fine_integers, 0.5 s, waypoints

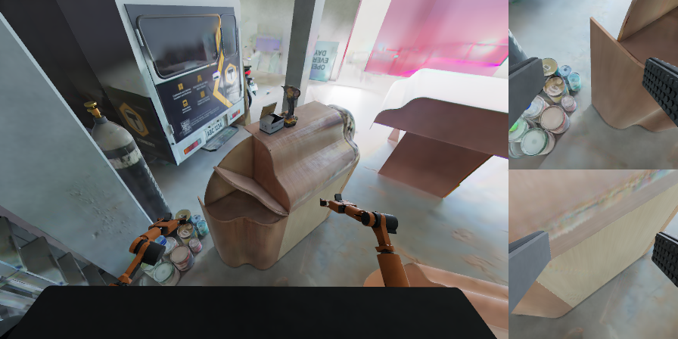R 626 -403 83, 75 0 -66, 0 -100 0, 73. L 551 397 28, 75 0 -66, 0 -100 0, 72. Base. Camera 51 1 835, 74 0 -68, 0 -100 1
62622,-40252,8350,-28584,43,-13001,7255,55126,39737,2793,-28637,-65,-12885,7249,0,0,0

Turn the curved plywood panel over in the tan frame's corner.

62616,-40255,8327,-28591,47,-12986,7255,55130,39736,2801,-28636,-65,-12887,7249,1952,1498,-41
